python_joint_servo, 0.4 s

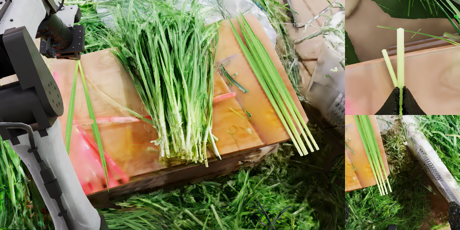R joints -12 76 99 -85 -6 -13, 270 -248 309, 46 2 -89, 3 -100 0, 94. L joints 18 133 110 -56 4 14, 476 356 38, 21 0 -98, 6 -100 2, 5. Camera -7 16 688, 43 12 -89, 5 -99 -10
right.servo_j([-0.218, 1.333, 1.720, -1.489, -0.106, -0.221])
right.gripper.move(0.094)
left.servo_j([0.317, 2.318, 1.928, -0.974, 0.069, 0.245])
left.gripper.move(0.005)

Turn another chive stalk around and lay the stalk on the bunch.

left.servo_j([0.315, 2.282, 1.930, -0.971, 0.069, 0.242])
left.gripper.move(0.003)
